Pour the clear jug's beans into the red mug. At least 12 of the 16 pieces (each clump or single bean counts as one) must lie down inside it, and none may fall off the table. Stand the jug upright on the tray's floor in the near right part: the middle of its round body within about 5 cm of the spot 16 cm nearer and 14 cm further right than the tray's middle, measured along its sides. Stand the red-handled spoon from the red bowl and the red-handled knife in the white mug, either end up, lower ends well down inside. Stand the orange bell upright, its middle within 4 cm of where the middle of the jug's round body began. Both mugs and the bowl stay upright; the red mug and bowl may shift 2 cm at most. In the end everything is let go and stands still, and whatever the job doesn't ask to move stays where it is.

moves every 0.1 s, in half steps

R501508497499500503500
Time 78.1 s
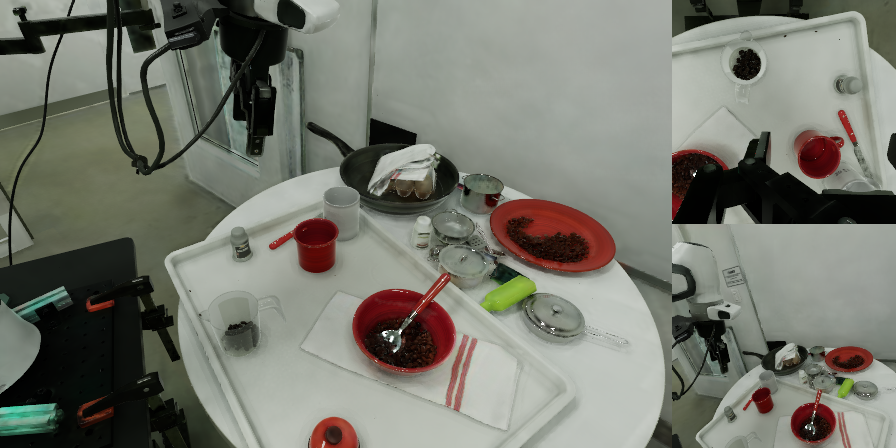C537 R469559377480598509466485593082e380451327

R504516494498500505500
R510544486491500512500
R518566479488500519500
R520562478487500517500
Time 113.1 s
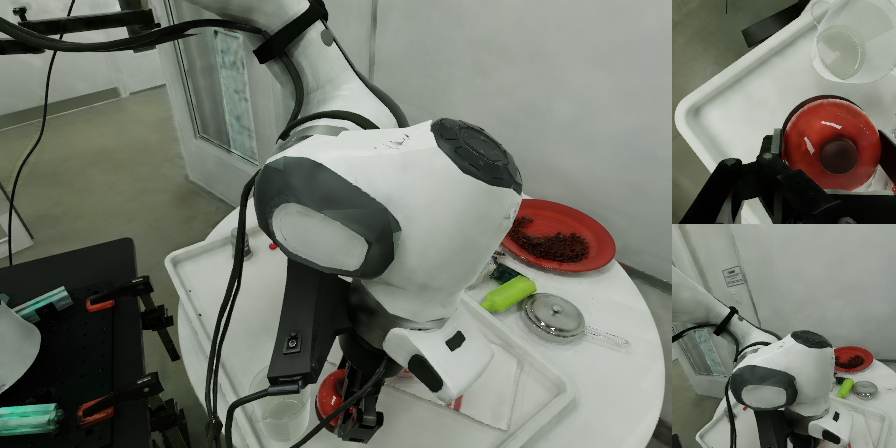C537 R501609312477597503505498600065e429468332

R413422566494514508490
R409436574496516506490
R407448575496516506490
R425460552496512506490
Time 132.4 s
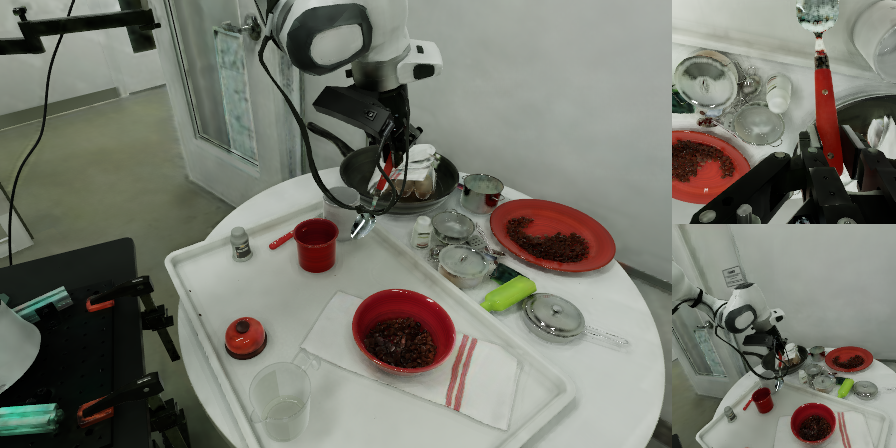C537 R526586416522595523431499572017e424469353

R447448561518498479490
R451456547515498482490
R449454548515496482490
R453454546516496480490
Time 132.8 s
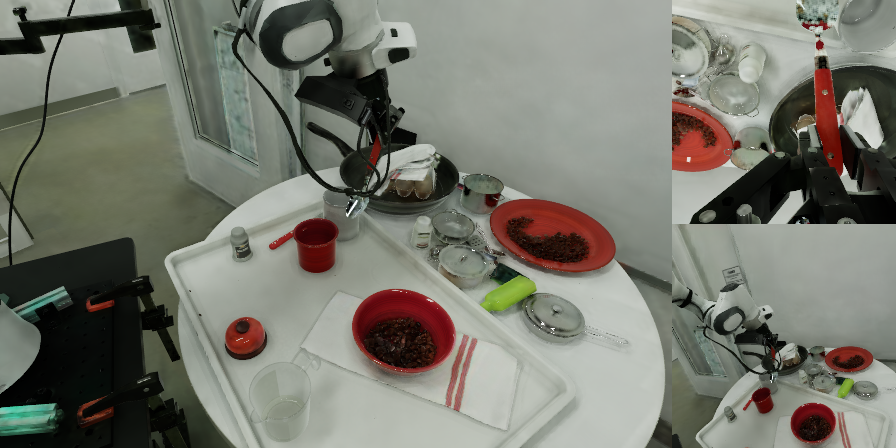C537 R522581426529590531429498571017e420466353

R453454548516496480490
R456458543515498482490
R459466533513498483490
R466470523510498486490
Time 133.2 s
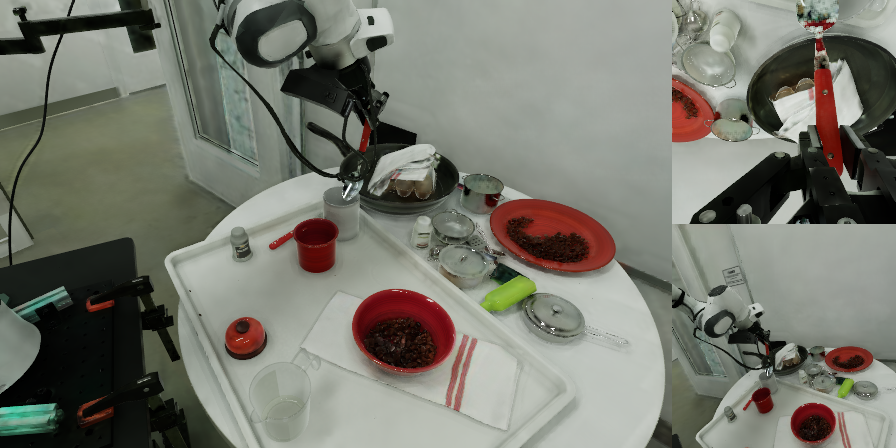C537 R517576436535585539428498569017e417465353

R469476515508498487490
R475478509507500489490
R480480503505500490490
R481480500505500490490
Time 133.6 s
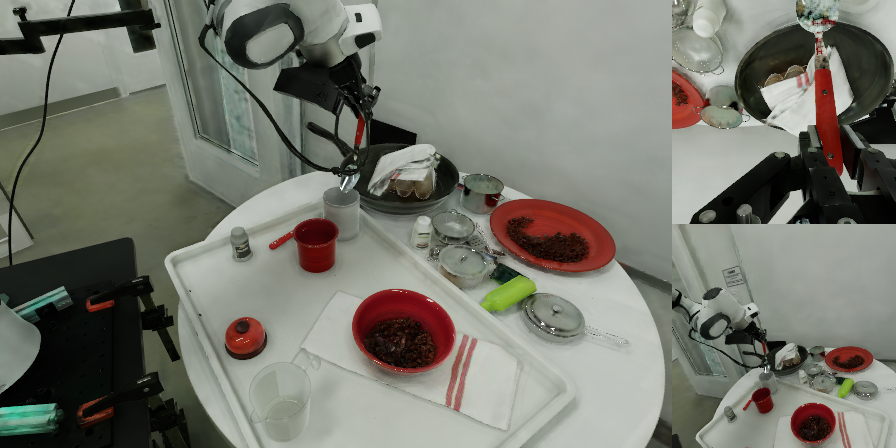C537 R515575440538582542427498569017e417465354

R482482498504500492490
R482484498504500492490
R483486500504500492490
R483488495504500492490
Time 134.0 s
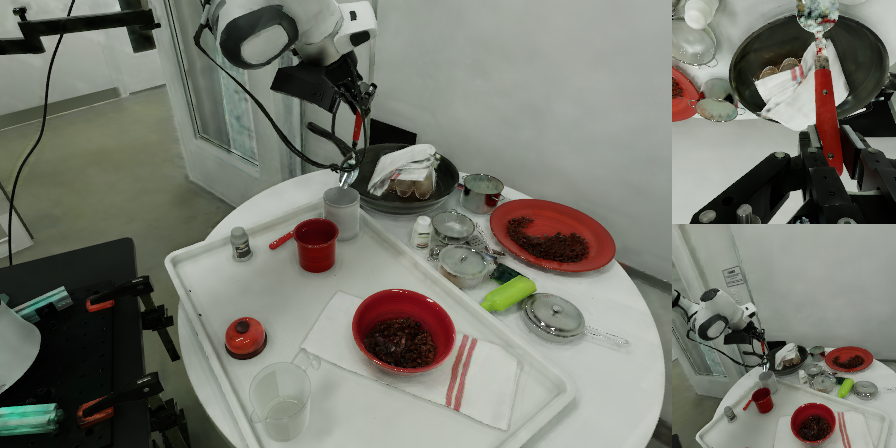C537 R513574442539581544427498568017e417465354

R487490492502500493490
R489492487
R491492486
R491492486
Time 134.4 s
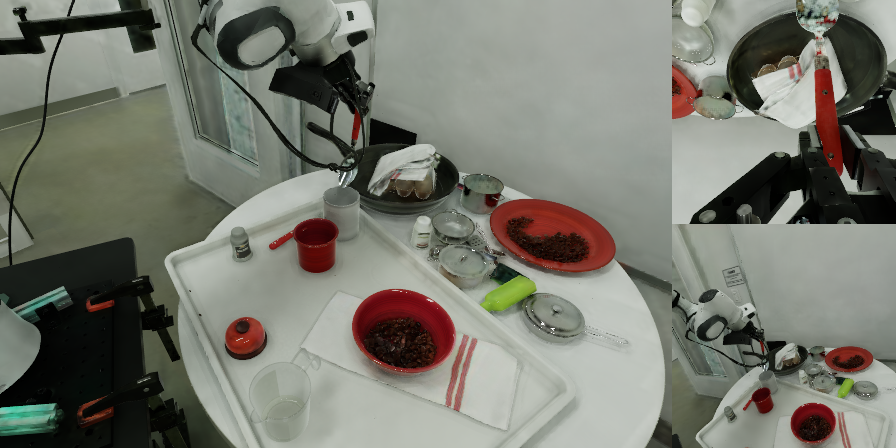C537 R513574442540580545427498568017e417464353

R491492486
R492492488
R492492490
R494492494
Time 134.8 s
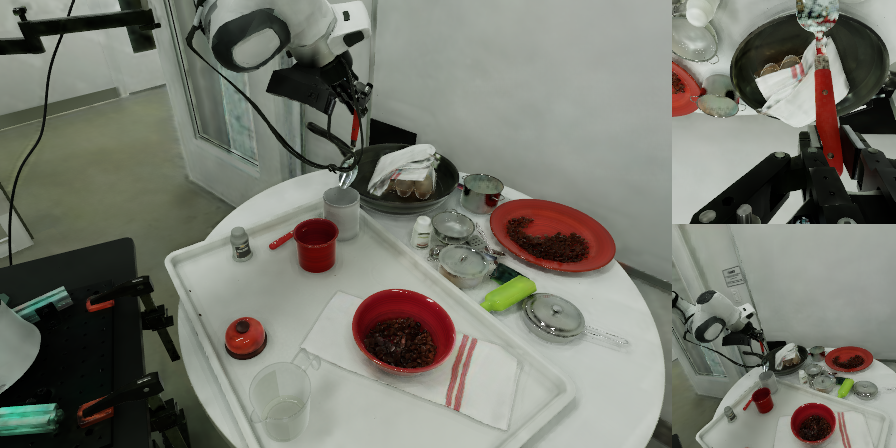C537 R512573441542579545427500568017e416464353

R497494497
hold
hold
hold
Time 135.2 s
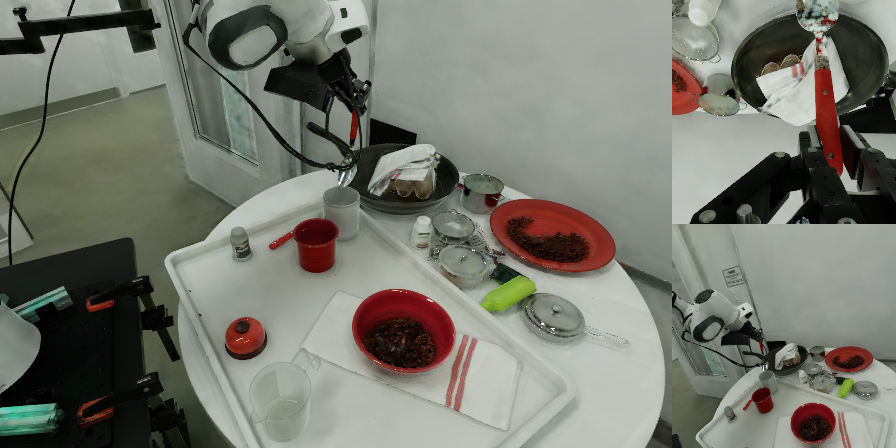C537 R512572440542579545427500568017e415463352

hold
hold
hold
hold
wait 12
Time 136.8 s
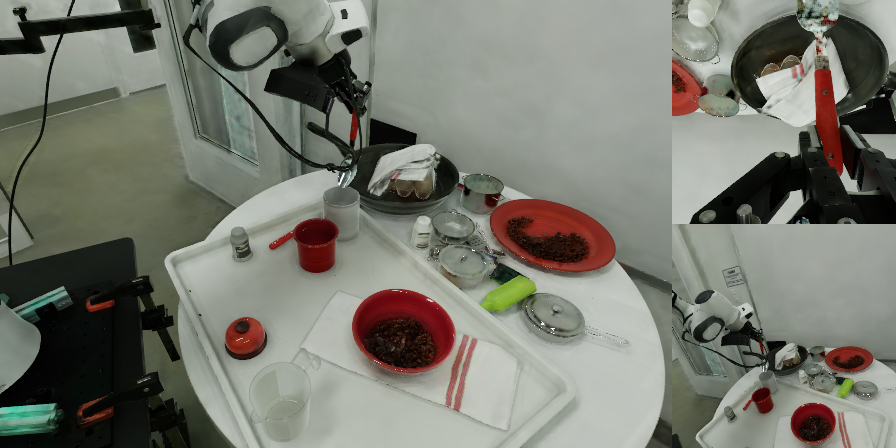C537 R512573441542579545427500568017e415463353

hold
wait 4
R499506498
R497512497
R496534495
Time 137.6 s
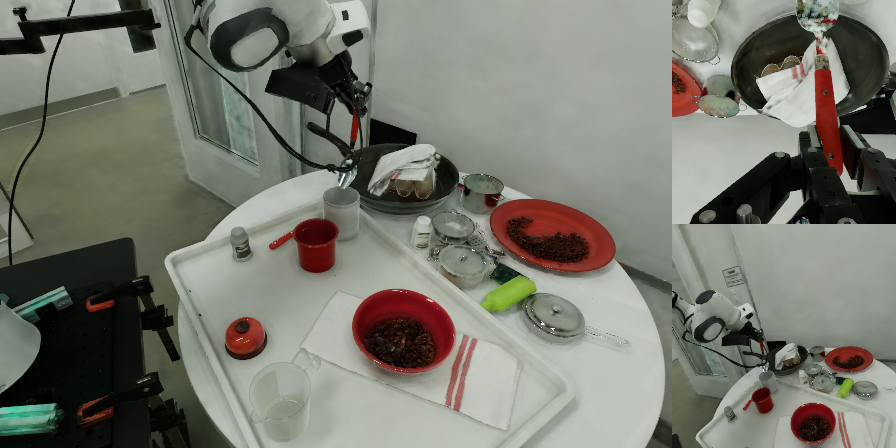C537 R512574441541579545427499569017e416464353

R494552494
R494568494
R493580492
R495578493
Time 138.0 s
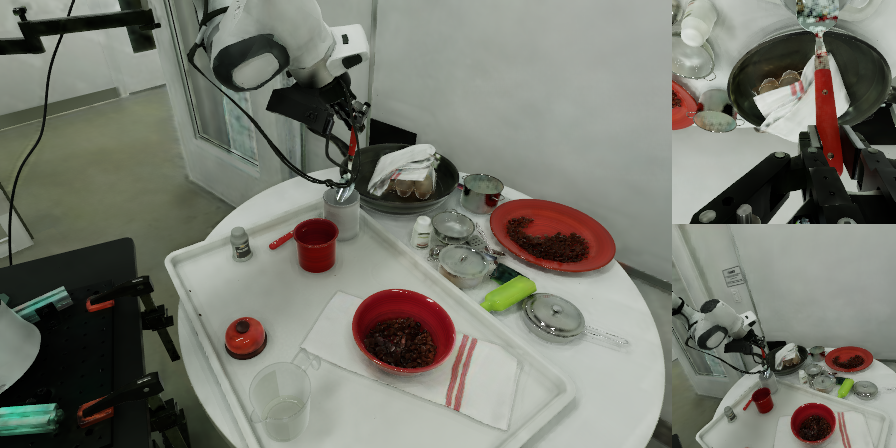C537 R511583440540580544427499569017e421467354

R496572495
R497548499
R498536501
R499528504
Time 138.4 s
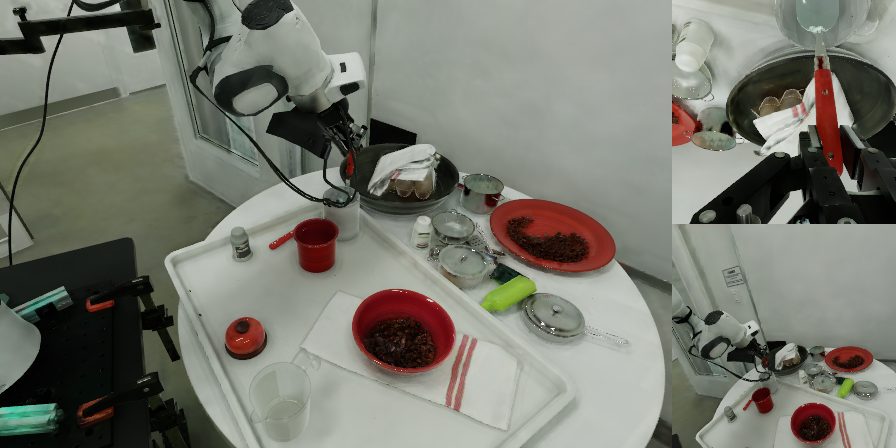C537 R511592439540580544428498569017e427472355

R501526504
R502520506
R504518505
R504514505
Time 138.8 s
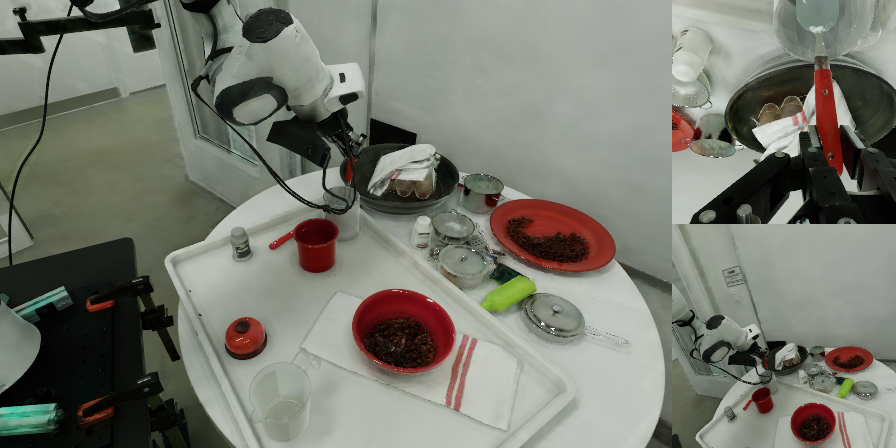C537 R510596439540580544428498569017e430474355

R504514505
R502514506
R502512506
R502510506
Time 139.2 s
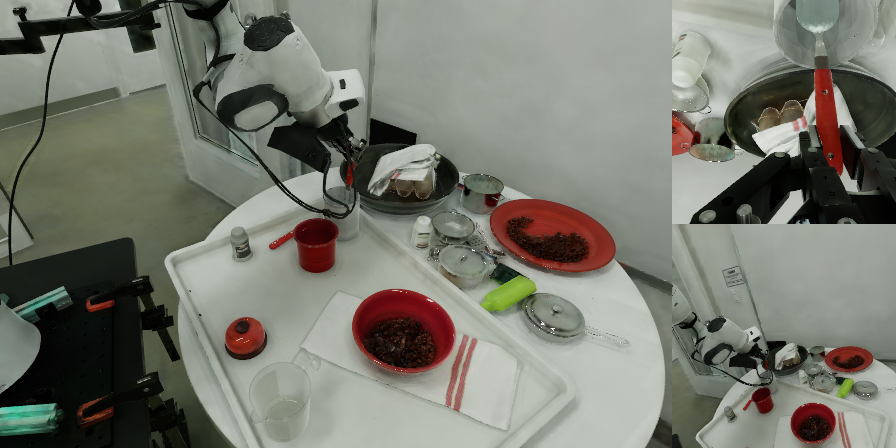C537 R511599439540580544428498569017e431476356

R501508504
R501504504
R501500504
R501498504
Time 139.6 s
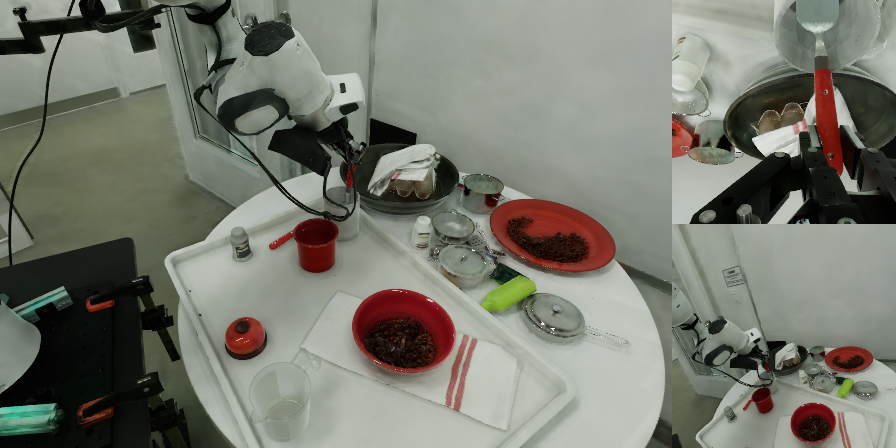C537 R511600439541580544428499569017e432477356

R501496504
R499498503
hold
hold
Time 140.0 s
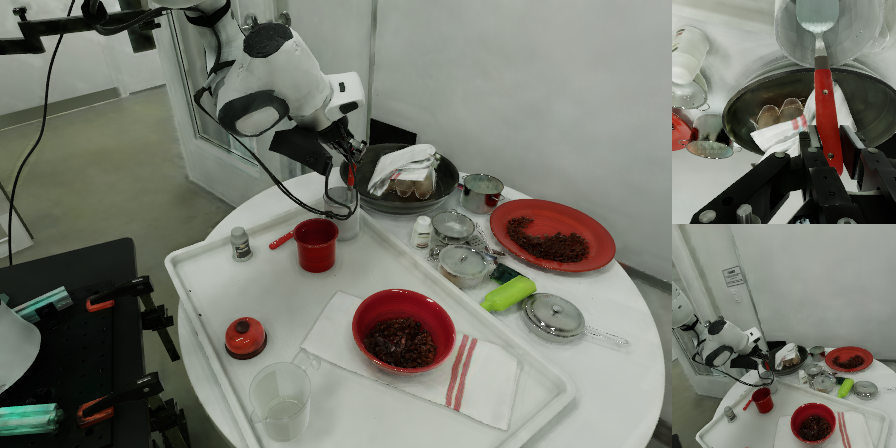C537 R511600440542579545427500568017e433477356

hold
hold
hold
hold
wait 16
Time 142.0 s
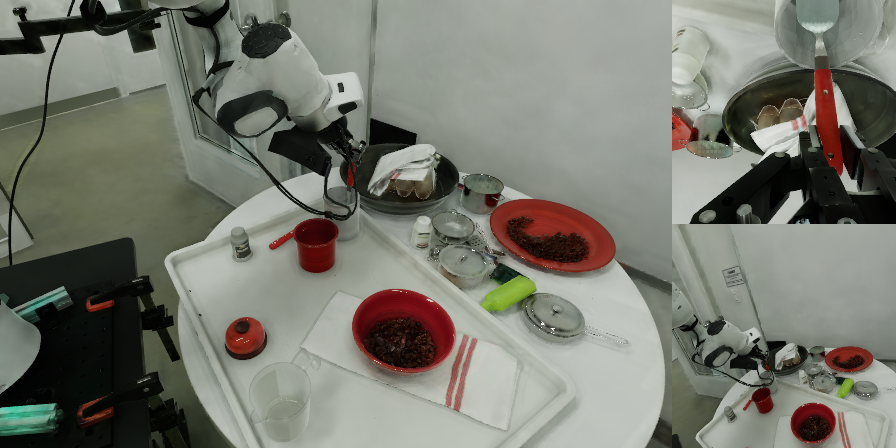C537 R511600439542579545427500568017e433477356

hold
R500500500498500501525
R500500500498500501525
R501500502498500501525
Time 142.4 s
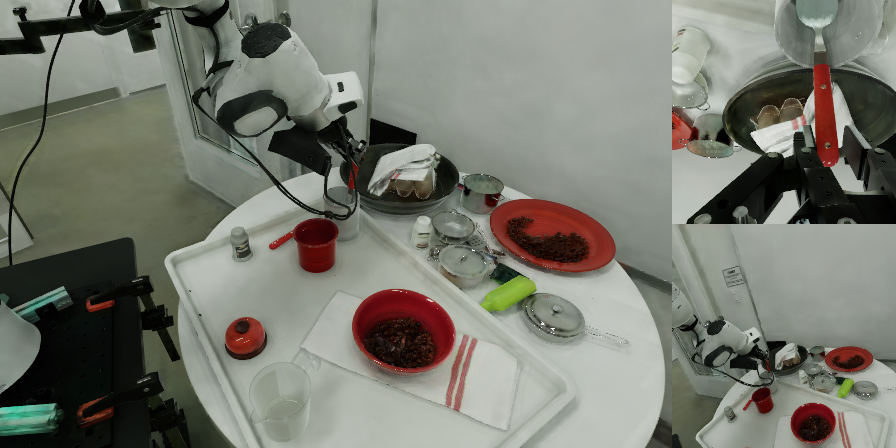C537 R511599439542579545427500568028e433477356

R500502500498500501517
R500502500499500503509
hold
hold
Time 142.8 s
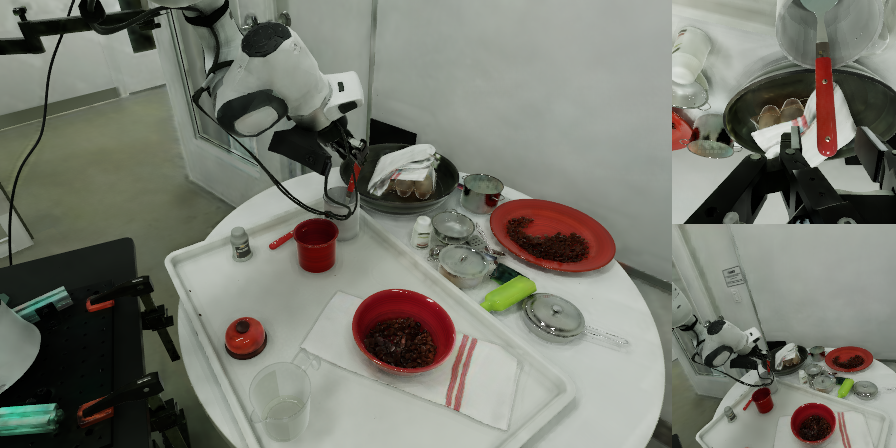C537 R511600439542579544427500568042e432477356

hold
hold
hold
hold
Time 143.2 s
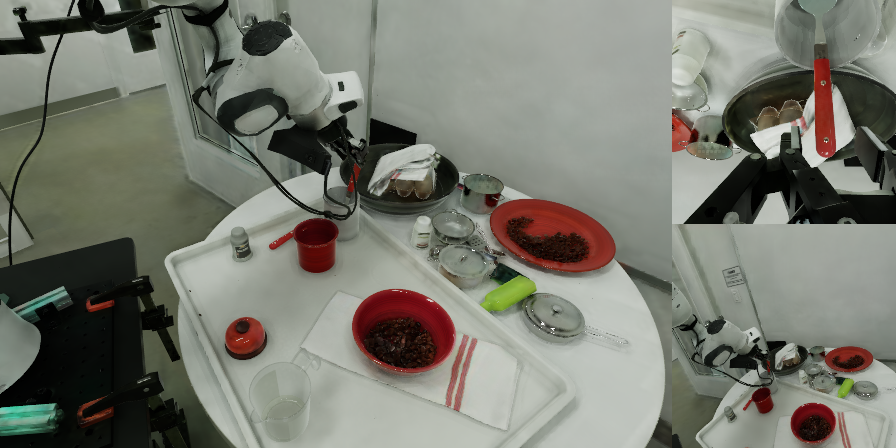C537 R510600439541580544427500568042e432476356

hold
R500496500
R497492497
R480486486498500501500
R464482475497500503500
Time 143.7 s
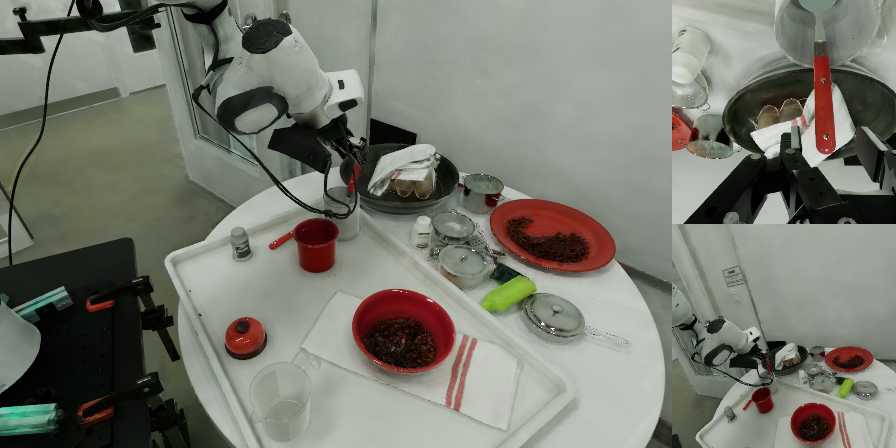C537 R510599439541580544427500568042e431475356

R437492460492500507500
R419502450489500510500
R418508452487500511500
R413518452485500512500
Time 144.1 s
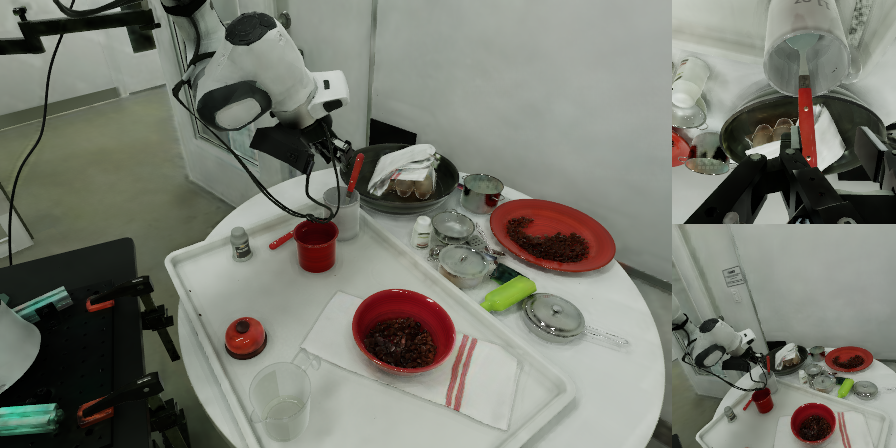C537 R501600434537584540427500568041e426471355

R414526454486498513500
R410532453484498514500
R431526460487498511500
R431528460486500509500
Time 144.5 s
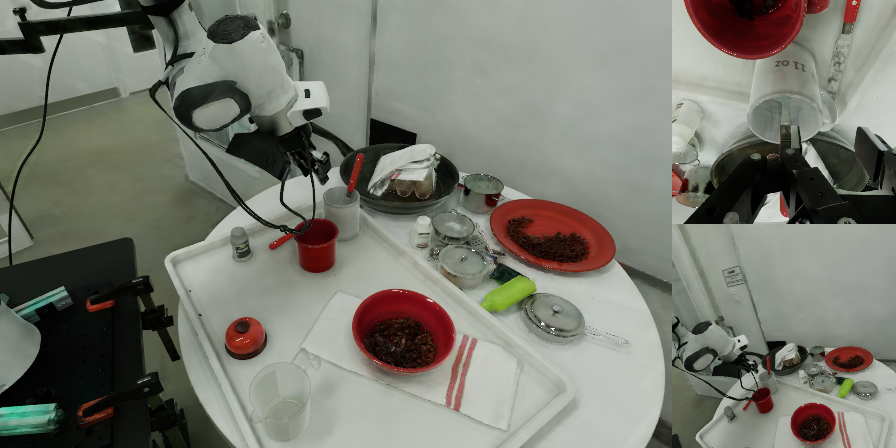C537 R490604428530589534426499567041e420468357

R427530462487498511500
R418536459485498512500
R433528466489498510500
R435534465488498508485
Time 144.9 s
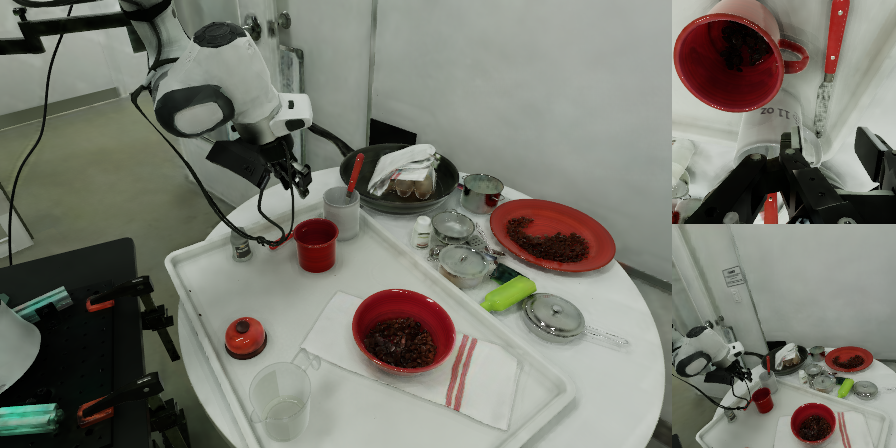C537 R480610423524593528426499567040e416466359

R436540467488498508485
R436544467488498508488
R444540473490498508500
R457540479494498506500
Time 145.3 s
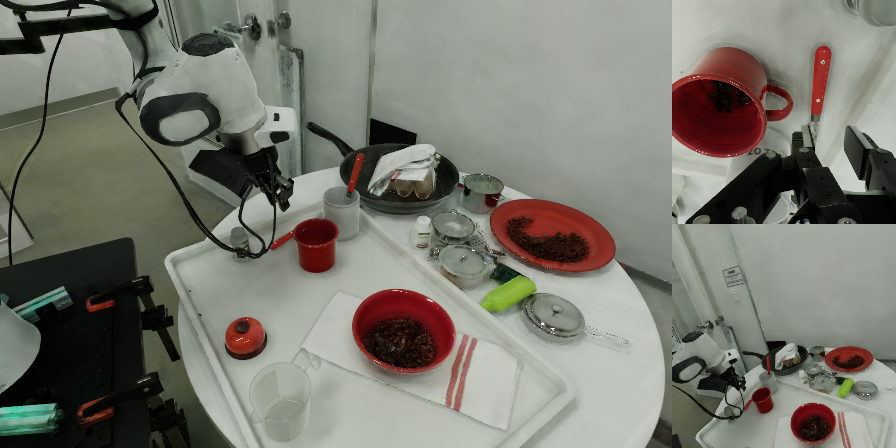C537 R471615419520595523425500566026e414466361

R469540483495498504500
R476540487495500504500
R480540492
R484538497
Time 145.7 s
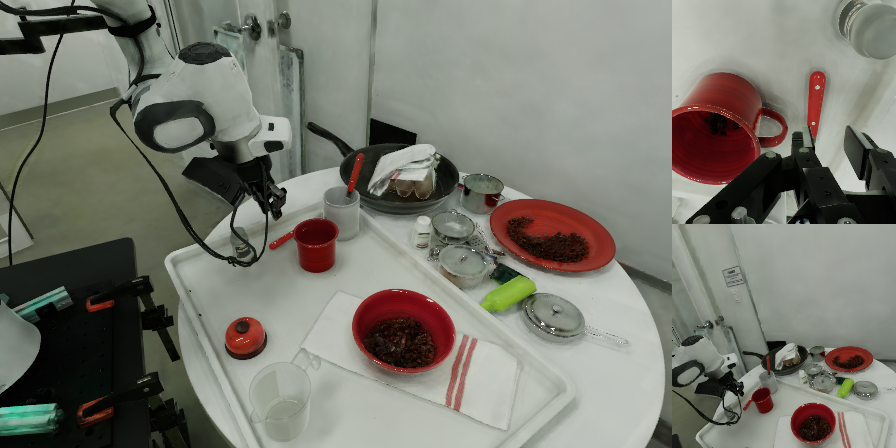C537 R467619417517596521425499566026e414467362

R487534498498498501500
R489528500
R492528503
R495528504
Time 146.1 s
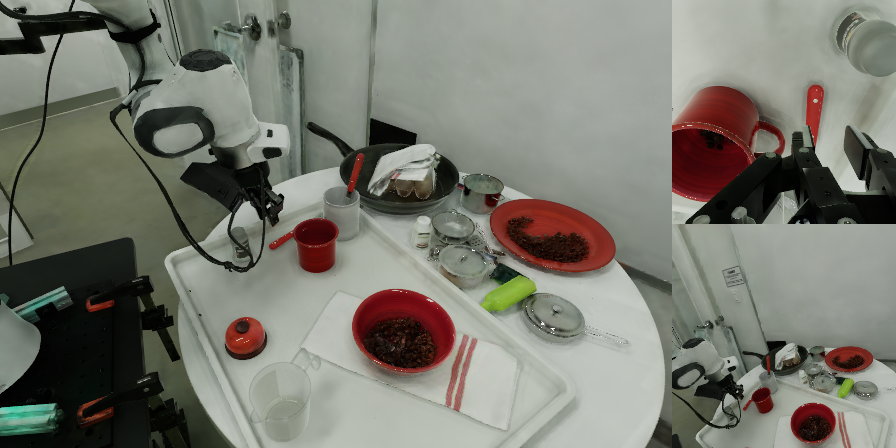C537 R466622416516597519425499566026e415468363

R498530505
R502526506
R504522505
R506516506
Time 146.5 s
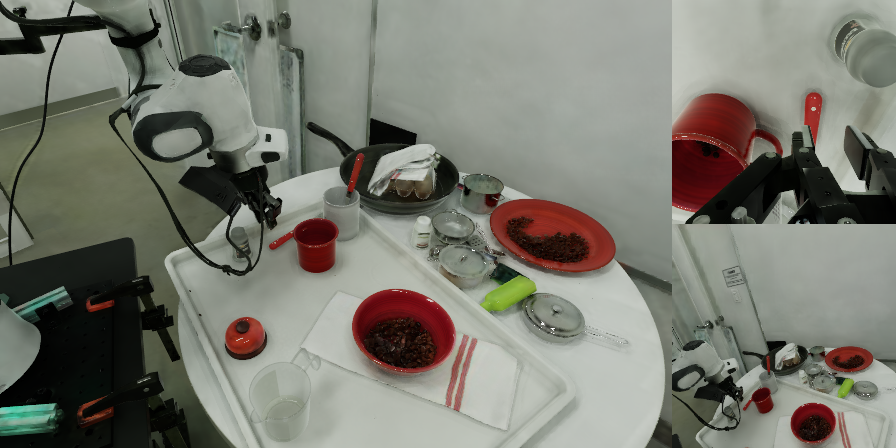C537 R465624415515597519425499566026e416469364

R507514508
R507512508
R507512508
R505512507
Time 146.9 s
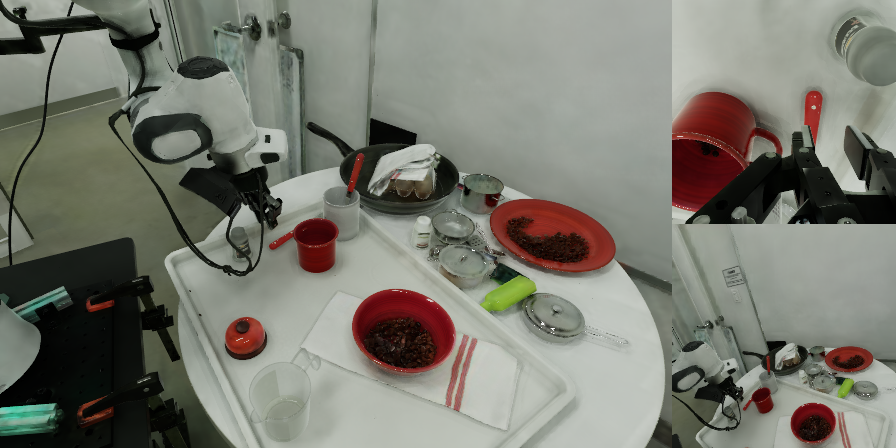C537 R465624416516597520425499566026e417470364

R504510505
R503506503
R503502503
hold
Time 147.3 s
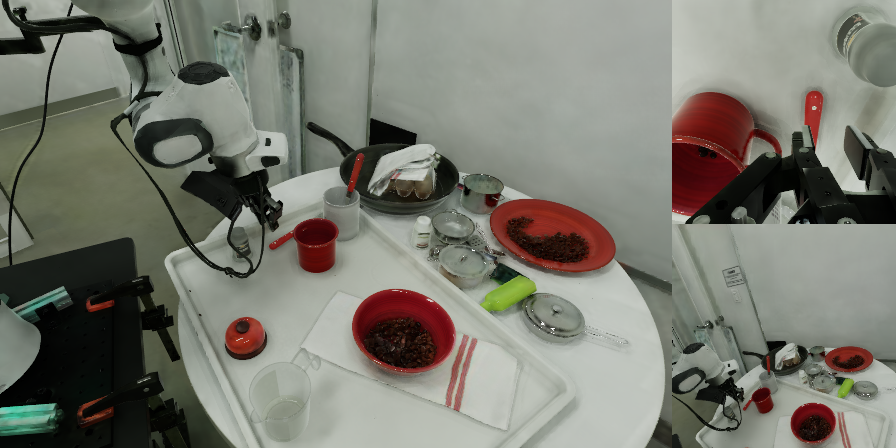C537 R466626417517596520425499566026e419471365

hold
hold
R499498496
R499498496
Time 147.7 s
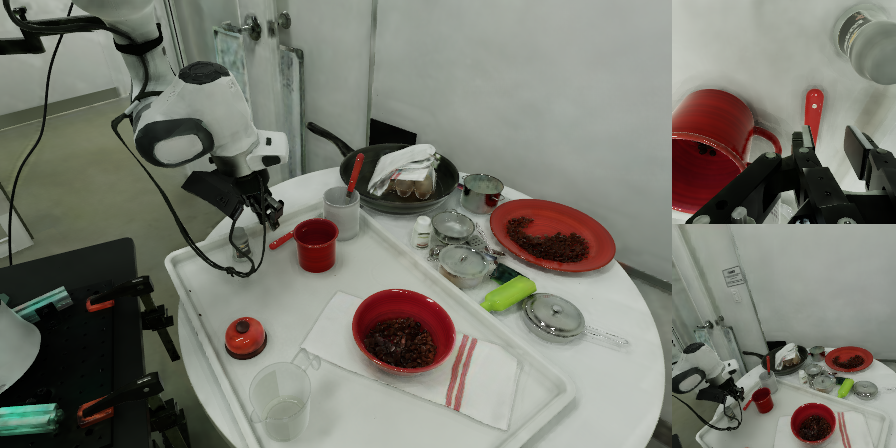C537 R466626417517596520425500566026e419472365

R499498496
R499498496
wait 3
R497498499
R497498499
R497498499
R497498499
R497498499
R498504501
R501508502
R504528505
R507544508
R508544510
R513550514
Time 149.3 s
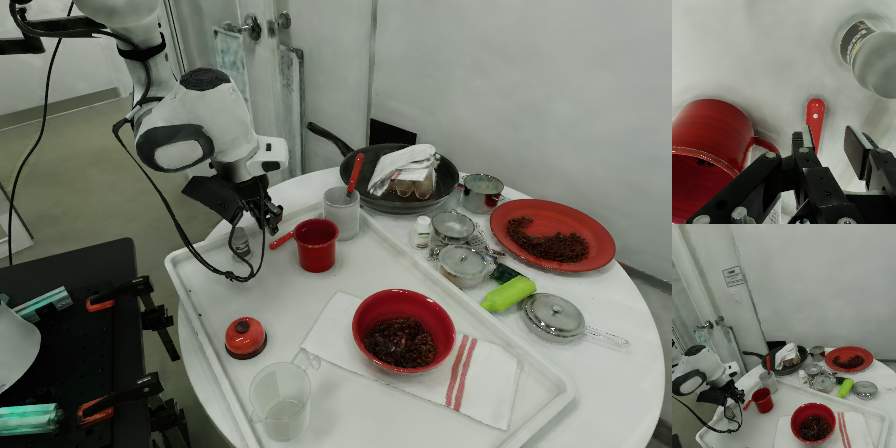C537 R465629416516597520425499566026e421473366

R517550517
R519548519
R517544519
R517536517
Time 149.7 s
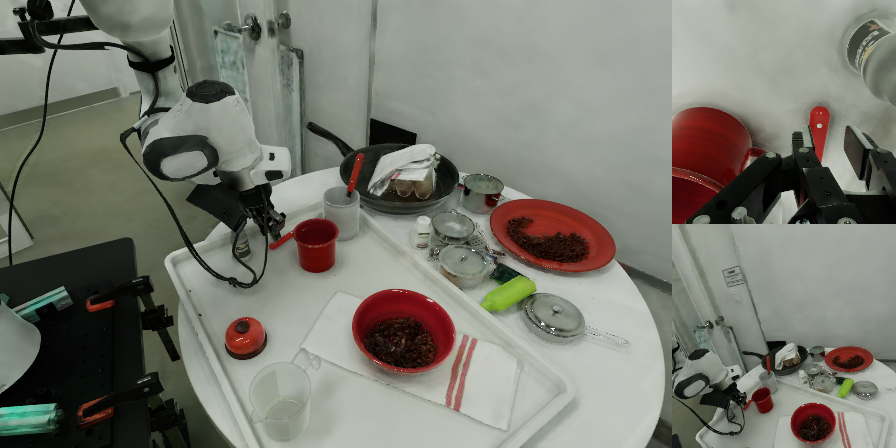C537 R466633417516597519425499566026e424477368

R514534516
R514532516
R514532516
R513528514
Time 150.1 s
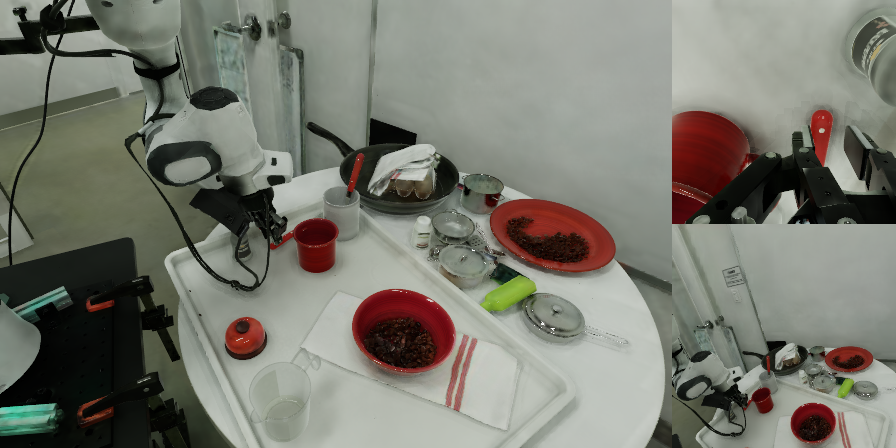C537 R467636417516597519425499566026e426480370

R513526514
R511522513
R511520513
R510516511
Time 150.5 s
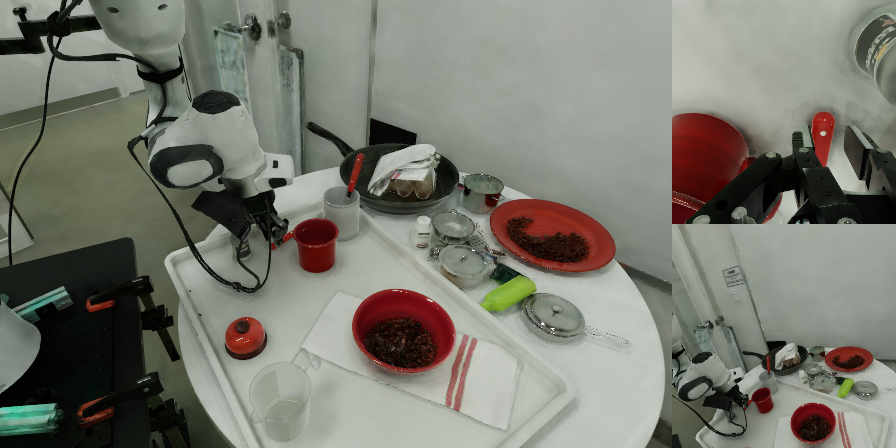C537 R467638418516597519425499566026e427481370

R510514511
R510514511
R510514509
R507514508
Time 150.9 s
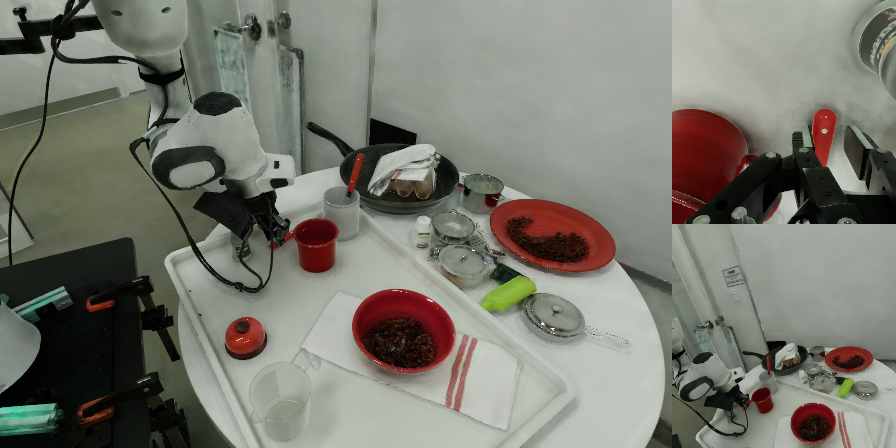C537 R468638419517597520424500566026e428482370

R504510505
R501506504
hold
hold
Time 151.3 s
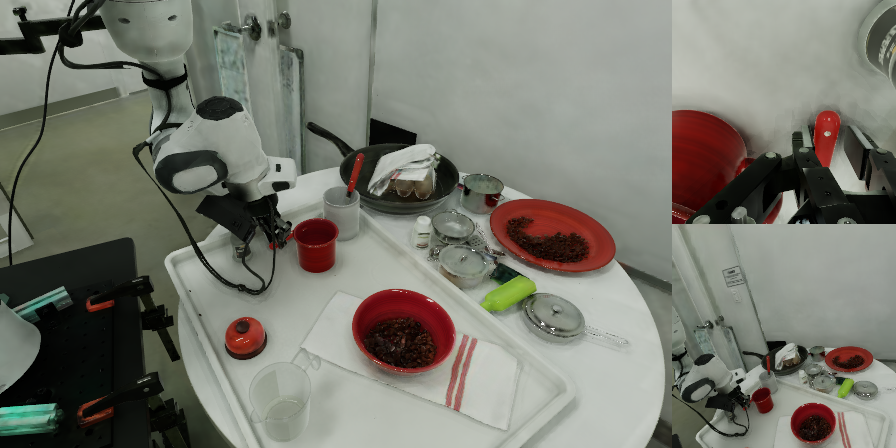C537 R468640419517596520424500565026e429484371

R498496501
R497496499
R499496498
R499496498
R499496498
R499496498
R499496498
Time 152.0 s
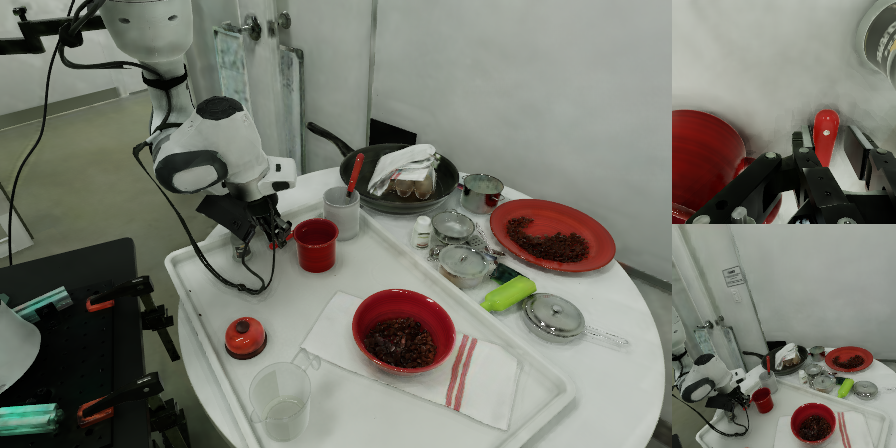C537 R468640419517596520425499566026e429484371

R499496498
R499496498
R499496498
R499496498
R499496498
R497498499
R497498497
R497500497
R497500497
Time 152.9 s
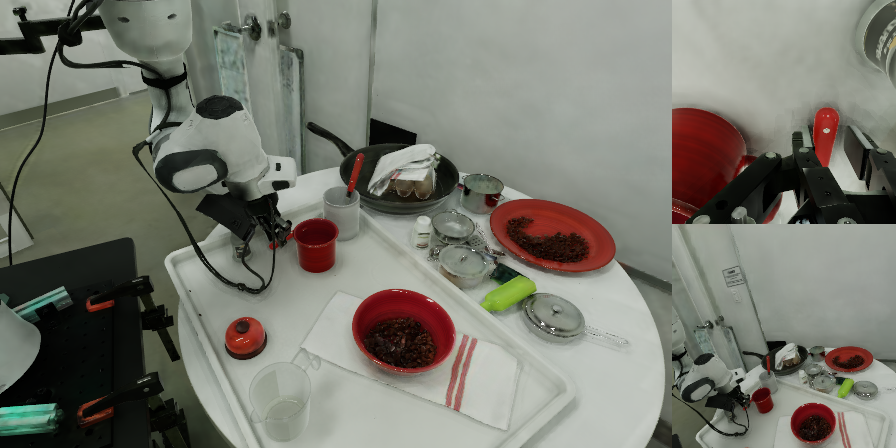C537 R468639419517596520425499566026e429483371

hold
hold
hold
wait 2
R500500500498500501473
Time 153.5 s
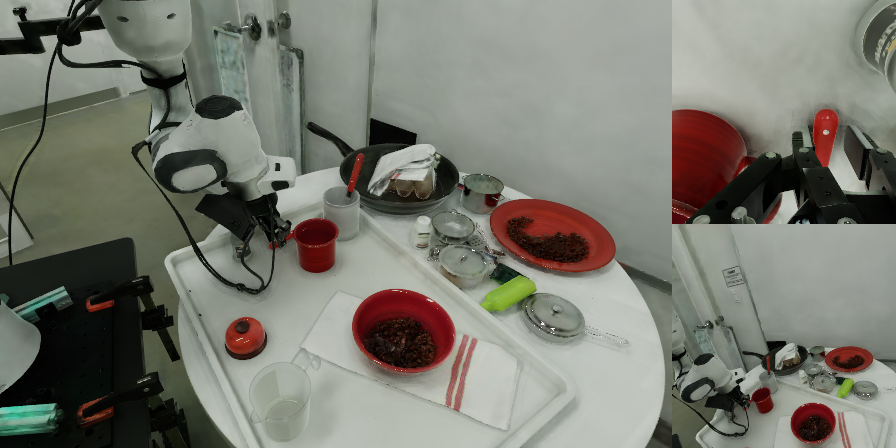C537 R468639419517596520425500566025e429483371

R500500500498500501473
R500500500498500501476
R498500501498500501484
R497500503498500501484
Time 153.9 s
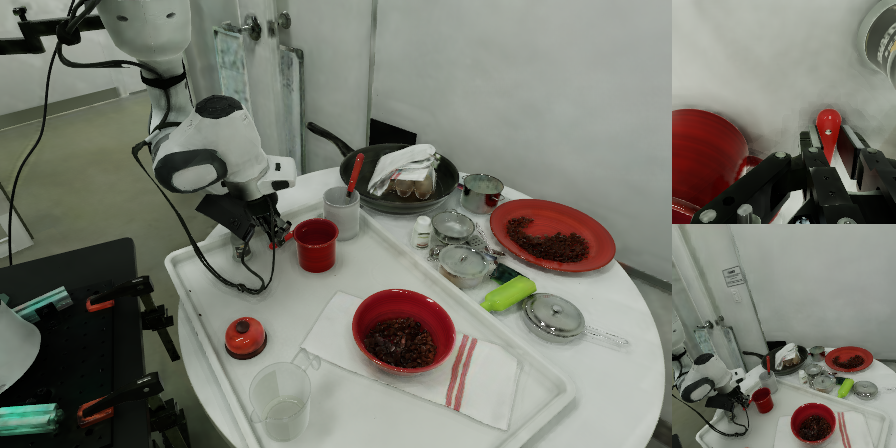C537 R468639419517596520425500566016e428483371

R499500503499500503484
hold
hold
hold
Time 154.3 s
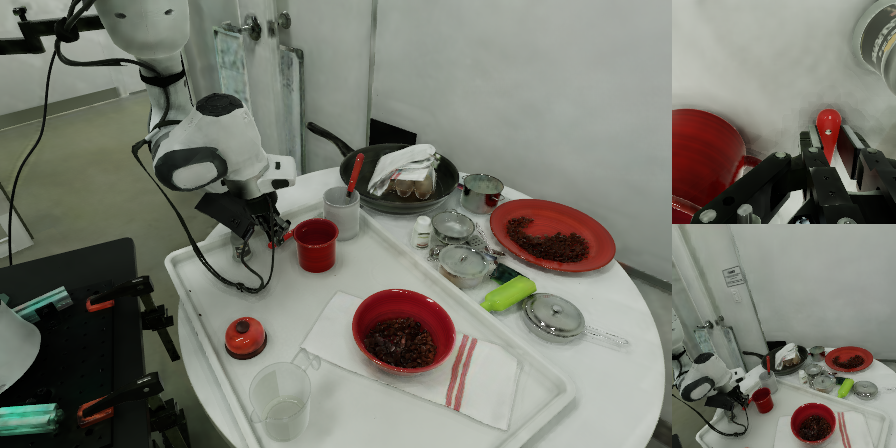C537 R468639419516597519425500566016e427482371

hold
R500498500
R498492501
R492468501
R487442500
R487404498
